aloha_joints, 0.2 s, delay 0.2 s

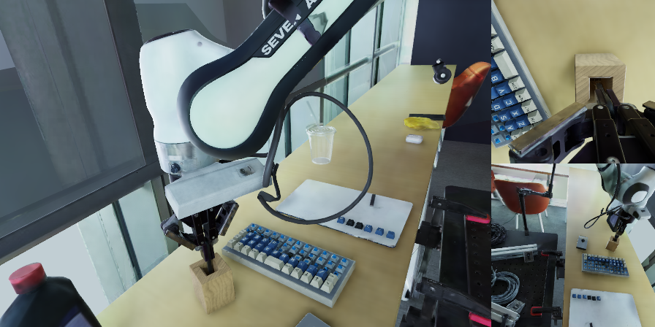R joints 19 50 5 -82 -5 133 49, 665 282 108, 0 0 -100, 40 92 0, 8. Camera 352 557 450, 56 -72 -41, -81 -57 -9
[0.334, 0.876, 0.086, -1.437, -0.094, 2.317, 0.864, 0.09]

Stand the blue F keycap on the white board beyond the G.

[0.323, 0.841, 0.086, -1.410, -0.087, 2.257, 0.847, 0.28]
